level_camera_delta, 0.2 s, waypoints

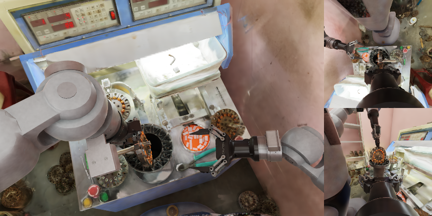R 81 673 180, -94 34 7, 7 0 100, 100. L -70 571 180, 18 97 14, -94 22 -27, 13. Camera 832, 0 90 43, 100 0 0

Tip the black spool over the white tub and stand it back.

R500500500500500500501 L501506500500500500487
